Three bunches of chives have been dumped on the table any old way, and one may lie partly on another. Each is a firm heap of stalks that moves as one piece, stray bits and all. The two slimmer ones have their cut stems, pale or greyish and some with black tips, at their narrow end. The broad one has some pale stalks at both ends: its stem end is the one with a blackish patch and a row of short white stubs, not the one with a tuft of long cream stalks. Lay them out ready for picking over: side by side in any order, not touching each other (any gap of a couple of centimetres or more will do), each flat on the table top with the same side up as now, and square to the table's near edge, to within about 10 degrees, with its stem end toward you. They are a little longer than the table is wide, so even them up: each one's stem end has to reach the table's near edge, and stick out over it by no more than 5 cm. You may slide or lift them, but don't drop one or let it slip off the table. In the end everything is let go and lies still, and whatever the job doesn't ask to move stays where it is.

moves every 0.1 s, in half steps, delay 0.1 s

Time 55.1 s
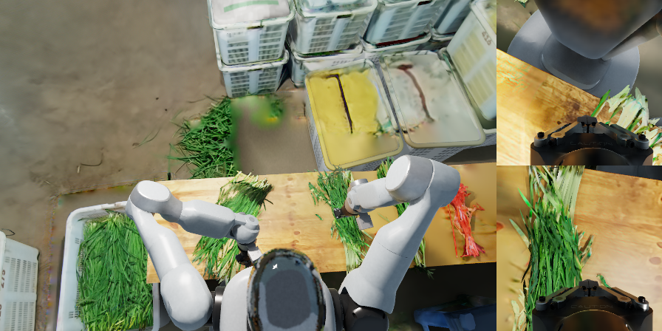C566 R581817329492600504402493480000e587654306 L486841281501593464411484457000e411724318

R448502536503496506500 L450502500500514498500
R450502536 L450502500502514498500
R444502537502496502500 L444502502502518496500
R448502536502496502500e507516509 L448502502502514498500
R450504534500496502500e517522508 L450504506504514498500
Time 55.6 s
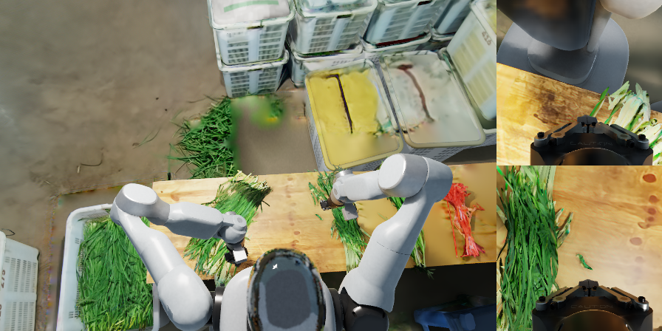C566 R568817338489599505403490478000e585656309 L476841282501594465405490470000e403718313

R440502539503498506500 L445504508504518498500
R446502536503496506500 L449504508504514500500
R450502534 L449504510510514499500
R444502539502496502500e498524516 L443504513518516498500
R448502536e510526513 L443506511516514500500
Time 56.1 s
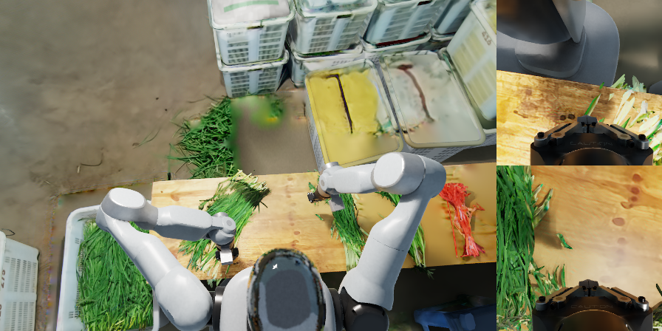C566 R555818347486599506404488475000e585661312 L467841285502596471401497483000e396713307

R448504534501498506500 L445506508516514500500
R440502537501498506500 L441506513520518502500
R448502536 L445506510518514502500
R446502534502496502500e500530516 L445506510518514502500e462494450
R444504539502496504500e506536517 L439506515521516504500e459494442
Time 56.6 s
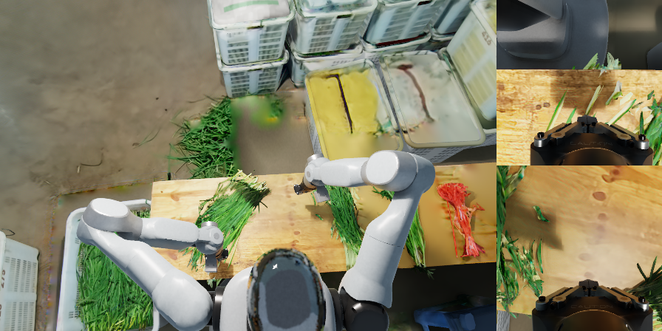C566 R542818356483598507405486473000e583666316 L457841290502599489400502498000e387708298

R446502534503496506500 L445506512517512506500
R450502536 L446508516507514505500
R440502537500496502500e488534519 L442508523500518504500
R446502534502496504500e502538516 L444508525501512506500
R448502536503498506500 L443508529503512508500
